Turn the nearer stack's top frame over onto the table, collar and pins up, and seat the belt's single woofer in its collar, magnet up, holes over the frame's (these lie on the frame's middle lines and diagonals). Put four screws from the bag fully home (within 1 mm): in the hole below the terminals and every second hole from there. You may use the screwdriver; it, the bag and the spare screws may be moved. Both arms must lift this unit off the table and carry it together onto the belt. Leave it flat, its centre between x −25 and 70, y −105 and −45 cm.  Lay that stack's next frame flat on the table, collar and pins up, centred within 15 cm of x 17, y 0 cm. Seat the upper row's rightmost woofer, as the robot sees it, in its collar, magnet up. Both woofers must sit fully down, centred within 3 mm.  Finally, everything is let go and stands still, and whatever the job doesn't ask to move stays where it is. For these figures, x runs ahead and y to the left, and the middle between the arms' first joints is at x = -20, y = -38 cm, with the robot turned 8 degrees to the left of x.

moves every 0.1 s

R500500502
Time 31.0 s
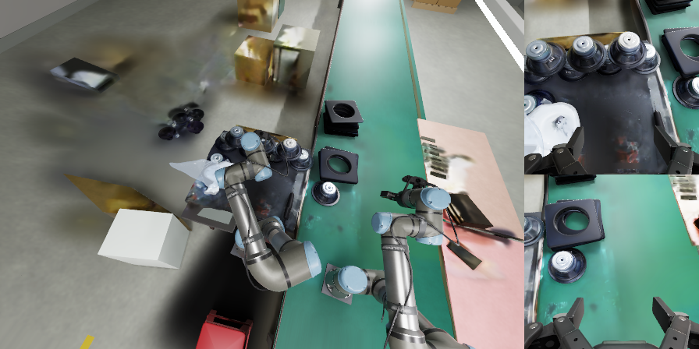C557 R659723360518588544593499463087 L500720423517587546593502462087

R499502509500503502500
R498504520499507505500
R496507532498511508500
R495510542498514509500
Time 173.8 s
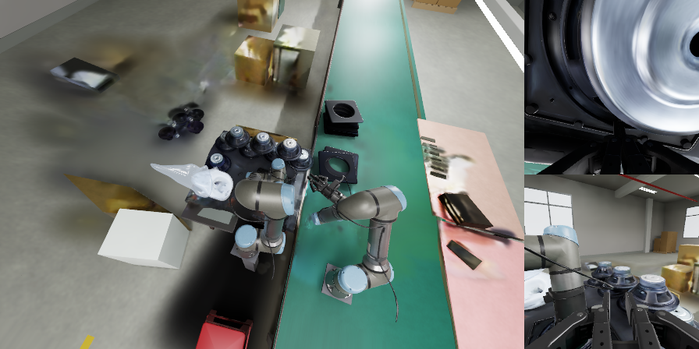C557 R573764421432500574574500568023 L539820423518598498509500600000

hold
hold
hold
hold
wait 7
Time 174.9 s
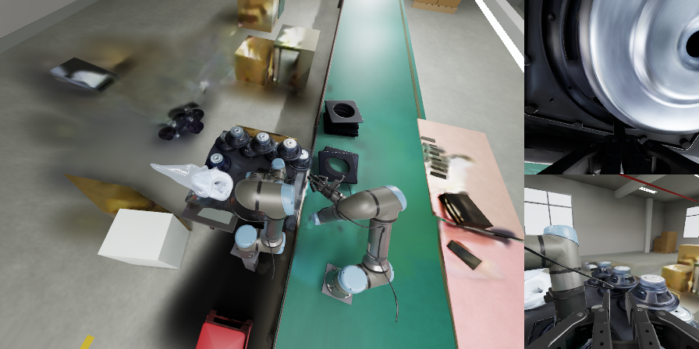C557 R573764421432500574574500568023 L539819424518598498509500600000

R500500500505500494500 L500500500500500500514
R500500500511500488500 L500500500500500500511
R500500500515500483500 L500501500500501500511
R500499500515500484500 L500502500500502500500
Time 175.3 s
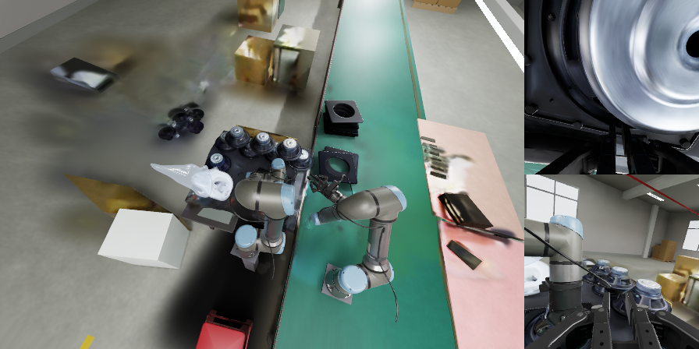C557 R573765421432500574572481566023 L539820424518598498510500600011

R500499500515500484500 L500502500
R500499500515500484500 L500502500
R500499500515500483500
R500500500515500483500
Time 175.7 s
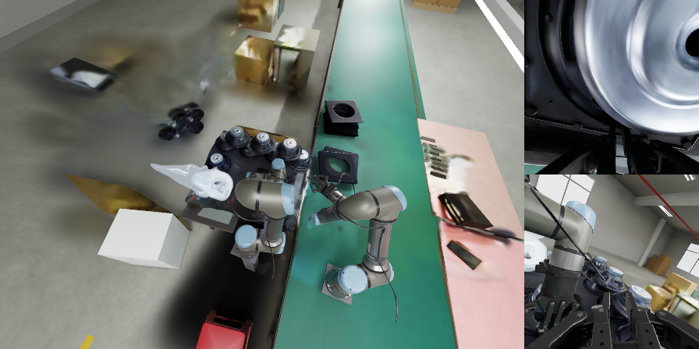C557 R573765421432501574566455561023 L539820423518598498511500599011

R500499500516500484500 L500501500500500500493
R500499500516500484500 L500500500500500500493
R500500500510500490500 L500500500500500500493
R500500500504500495500
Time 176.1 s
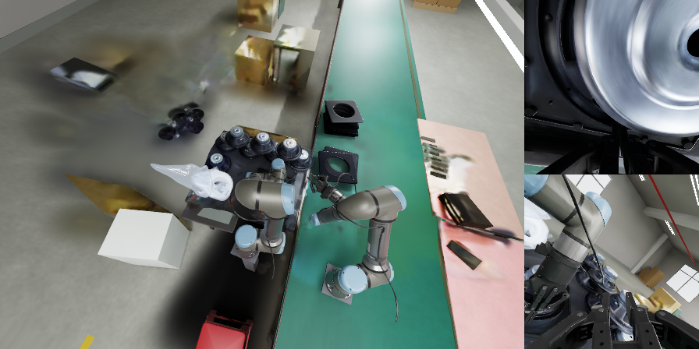C557 R573765421432500574556435552023 L539820423518598498511500599004

hold
hold
hold
L500500500500500500514
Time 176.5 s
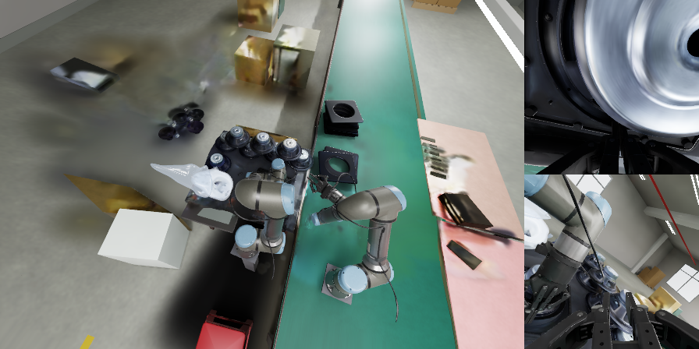C557 R573765421432500574556436552023 L539820423518598498511500599005

L500500500500500500507
L500500500500500500506
L500500500500500500495
hold
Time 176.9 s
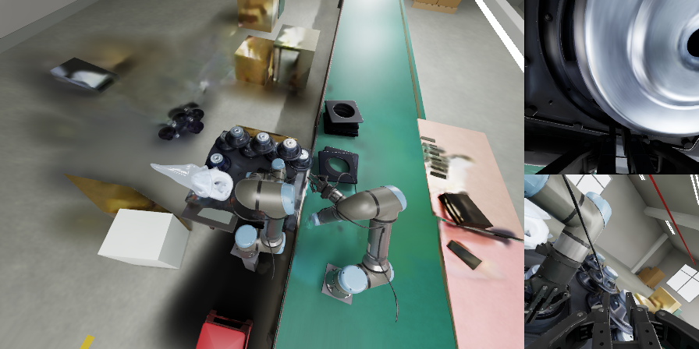C557 R573764421432500574556436552023 L539820423518598498511500599011

L500501500
L500501500
L500501500
L500500500500500500493
L500500500500500500493
L500500500500500500493
hold
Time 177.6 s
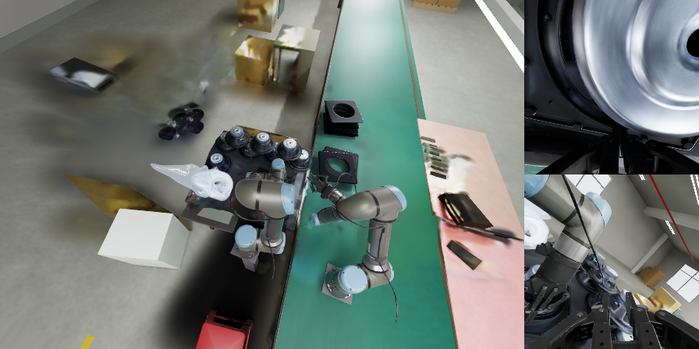C557 R573764421432500574556436552023 L539820424518598498511500599004

hold
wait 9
R500500500503500497500 L500500500500500500514
R500500500507500493500 L500500500500500500507
R500500500510500490500 L500500500500500500506
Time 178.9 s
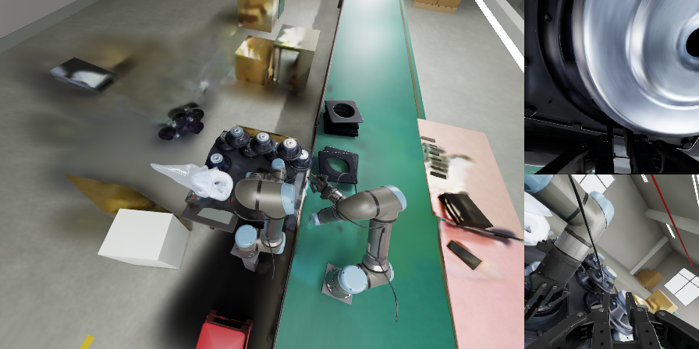C557 R573764421432500574553430548023 L539820424518598498511500599014

R500500500510500489500 L500500500500500500495
R500501500509500489500 L500494500
R500501500509500489500 L500488500
R500500500509500491500 L500483501500500504500
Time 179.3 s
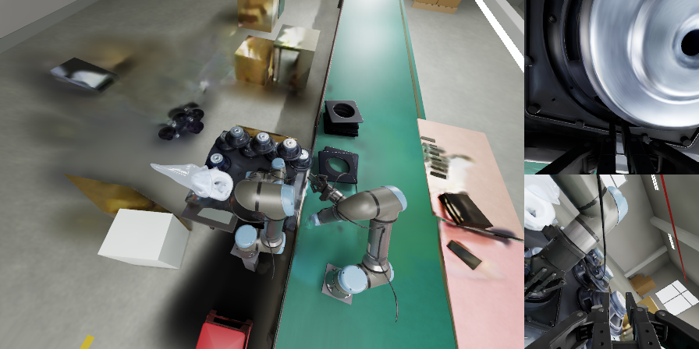C557 R573764421432500574542418539023 L539818423517598498511500599011

R499500500508500492500 L500482501501500508500
R499500500507500493500 L500484501501500509500
R499501501506500493500 L499483501502500509500
R500501500506500493500 L499483502502500509500
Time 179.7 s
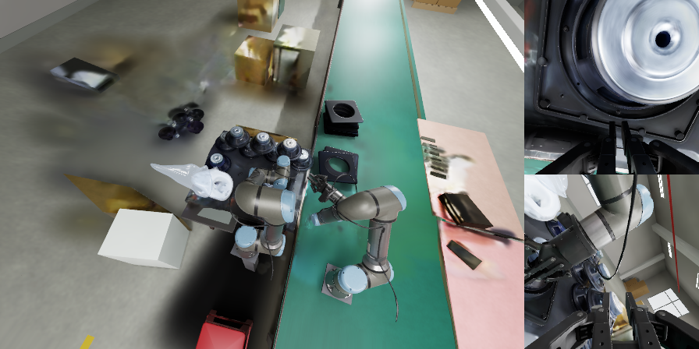C557 R573764420432500574535412533023 L538813423508600498511501599011

R500501500506500493500 L499483502502500509500
R500500500505500494500 L500484501501500505506
R500500501504500496500 L500483501500500502506
R500500500504500497500 L500483501500500500505
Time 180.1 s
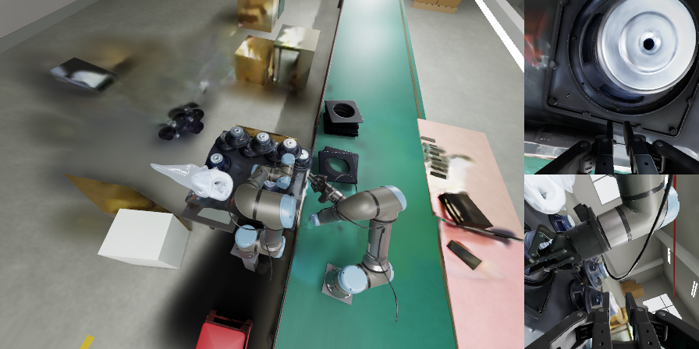C557 R573764420432500573529408527023 L538808423500600500511500599017

R500500500504500497500 L500484502
R500501500503500497500 L500486501
R500501501502500497500 L500486502
R500501501502501498500 L500489501
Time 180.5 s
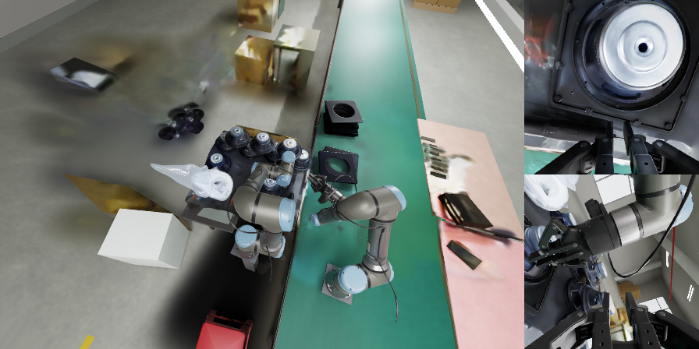C557 R573764420432500573525406523023 L538802423500600499511501599017

R500500501502501498500 L500490502
R499500500502500498500 L500491501
L500490502
R499500500501500498500 L500491501
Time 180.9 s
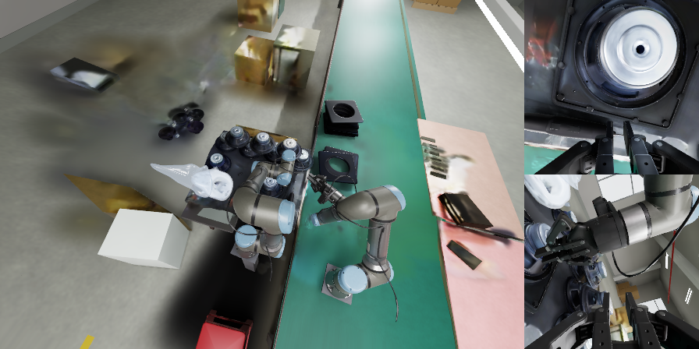C557 R572764420432500573523405521023 L538800423500600499511501599017

R501500501501500498500 L500492502
L500493501
R500500500502500499500 L500493502
L500493501
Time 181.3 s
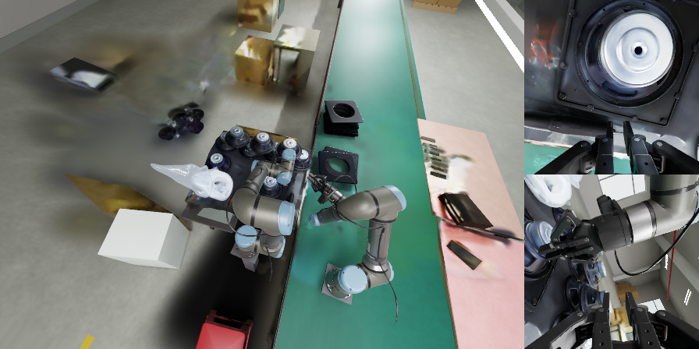C557 R573764421432500574521404519023 L538798423500600499511501599017

L500494502
R499501500501500498500 L500495501
L500495501
L500495501
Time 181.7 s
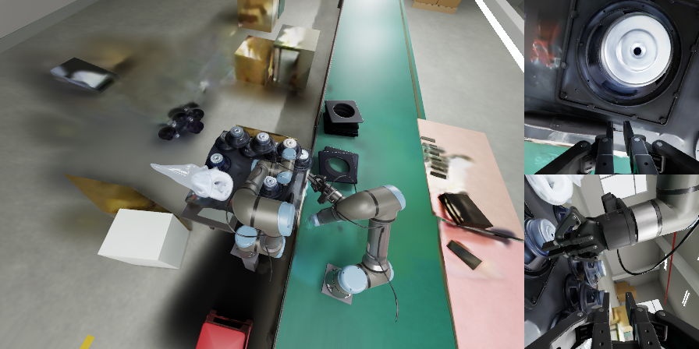C557 R573765421433500574520404518023 L538796423500600499511501599017

L500495501
L500496502
R500499500501500499500 L500496501
L500496502
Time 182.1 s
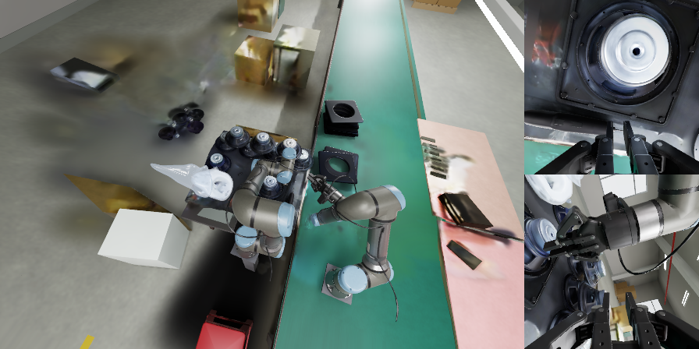C557 R573764421433500574520404518023 L538795423500600499511501599017

L500495501
R500501500501500499500 L500495501
L500495501
L500496501
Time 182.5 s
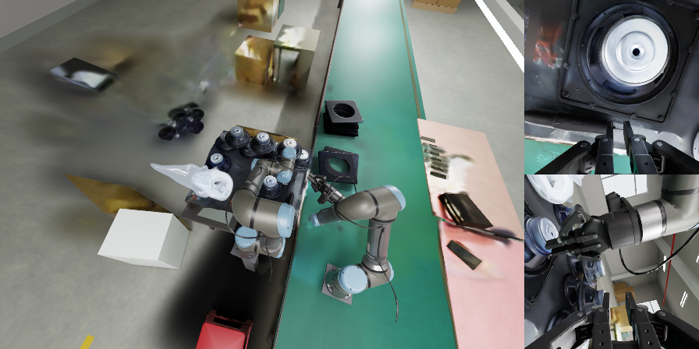C557 R573764421433500574519403517023 L538794423500600499511501599017

L500496502
L500497501
L500497501
L500498501
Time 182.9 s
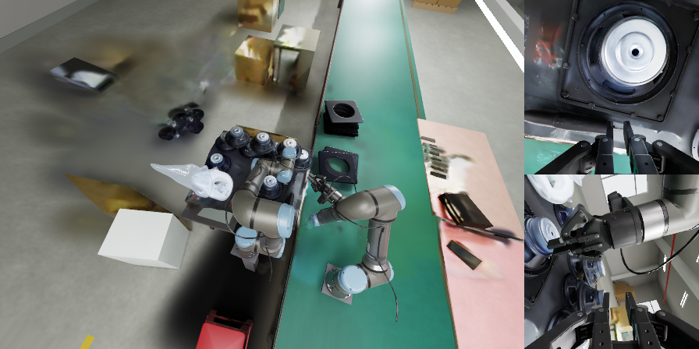C557 R573764421433500574518403517023 L538793423500600500511500599017

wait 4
L500489501
L500470501
L500462500
L500475499
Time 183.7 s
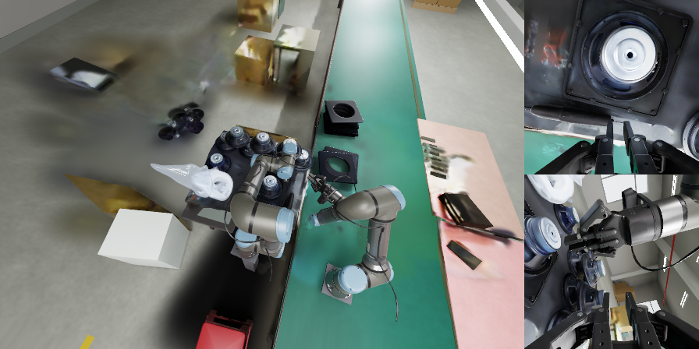C557 R573764421433500574518403517023 L538784424500600500511500599017

L500493499
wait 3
L498501502
L493504508500502500500
L485508518500505500500
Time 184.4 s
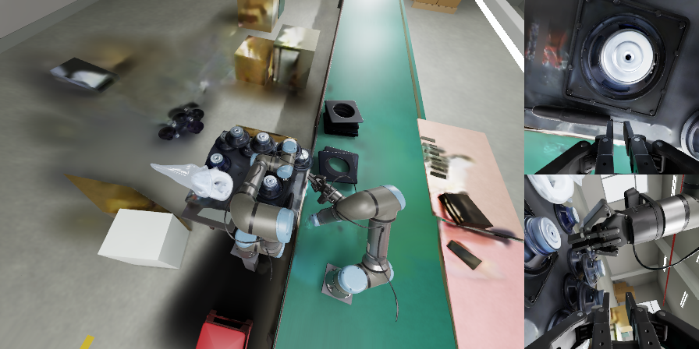C557 R573764421433500574518403517023 L537784425500600500512500599017

L475512527500508500500
L466516535500510501500
L457520540500512501500
L450523543501513501500
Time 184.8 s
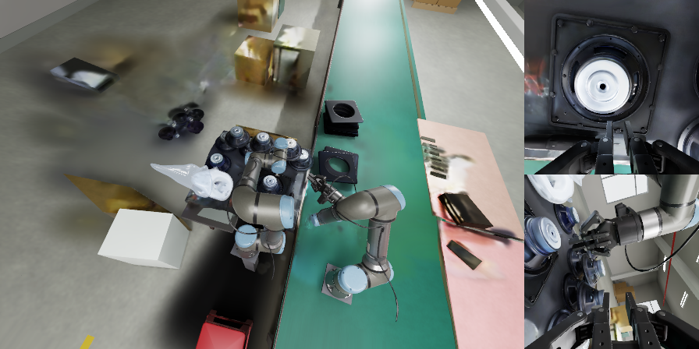C557 R573764421433500574518403517023 L524790438500600500525500597017

L442525543500514500500
L437527541500514500500
L432529538500515500500
L430530533500515500500
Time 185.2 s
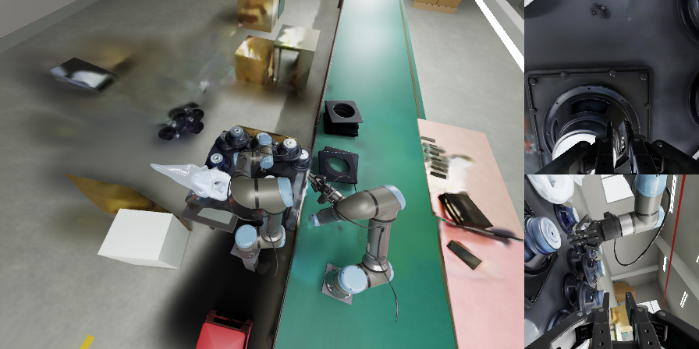C557 R573764421433500574518403517023 L505798451500600500540500592017

L429529528500515500500
L431528523500514500500
L436527518500513500500
L443524513500511500500
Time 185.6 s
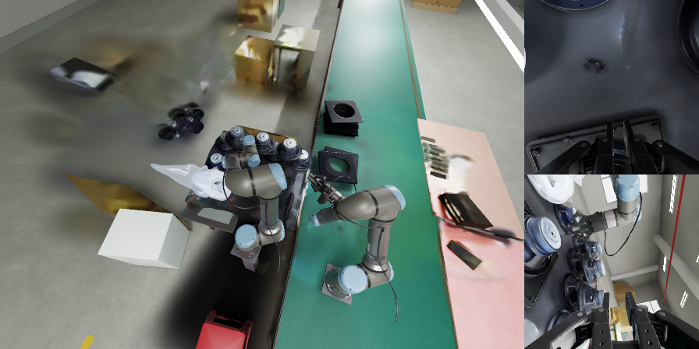C557 R573764421433500574518403517023 L478810460500600500557499582017

L452520509499509500500
L463515505500507500500
L476510503500505500500
L489505501
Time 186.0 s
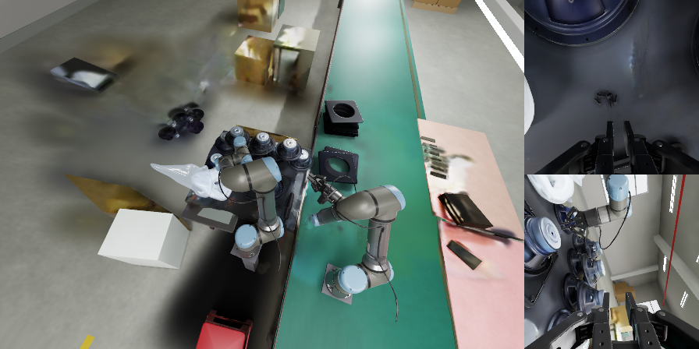C557 R573764421433500574518403517023 L466815462500600500564499577017

L498502500
hold
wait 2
L500506500499500500495
L499512500500500500495
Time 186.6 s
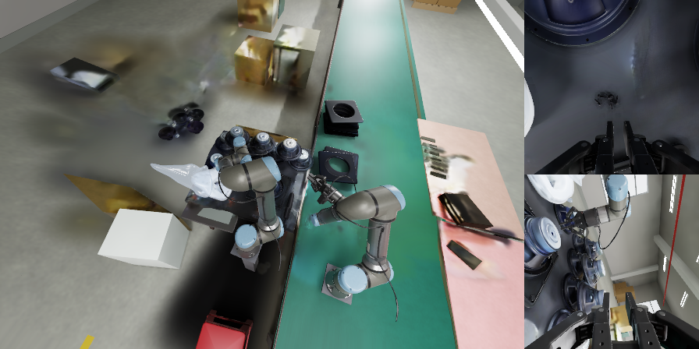C557 R573764421433500574518403517023 L466816462500600500564500577014

L499514500500500500495
L499514499
L499515499
L499514499
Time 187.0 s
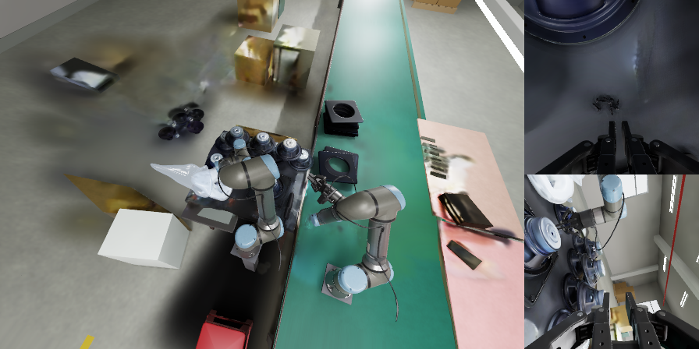C557 R573764421433500574518403517023 L465821462500600500564500577012

L499513500
L500511499
L500511499
L500509499
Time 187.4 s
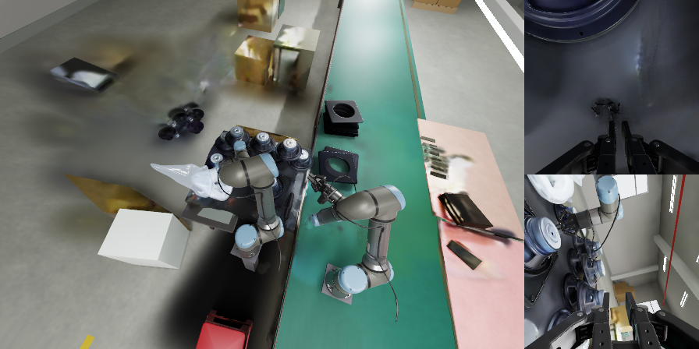C557 R573764421433500574518403517023 L465824462500600500564500577012

L500507500
L500505499
L500503499
L500502499
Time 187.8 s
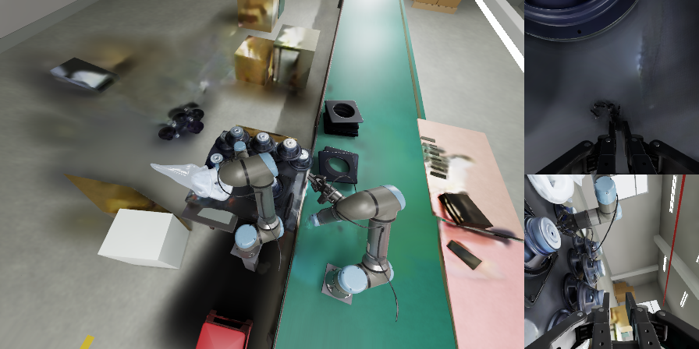C557 R573764421433500574518403517023 L465826462500600500564500577012

L498501501
L496501503
L493501505
L493500505
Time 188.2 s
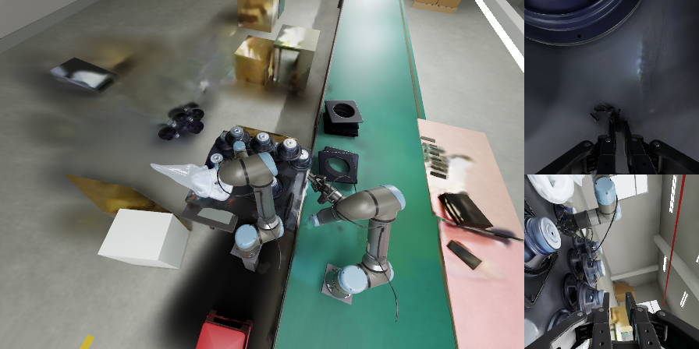C557 R573764421433500574518403517023 L464826463500600500564500577012

L495501503
L498501501
hold
hold
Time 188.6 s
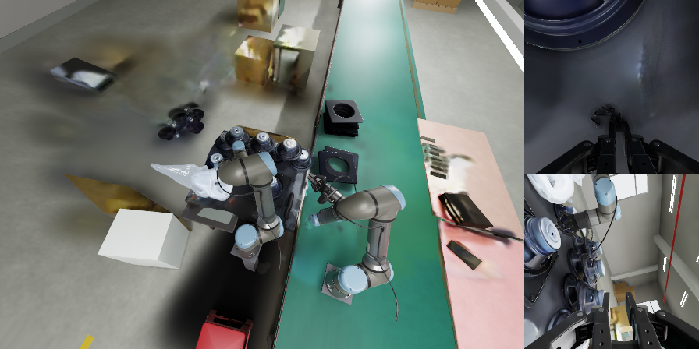C557 R573764421433500574518403517023 L463826464500600500564500577012

hold
hold
L500500500500500500488
L500499500500500500488
L500496500500500500489
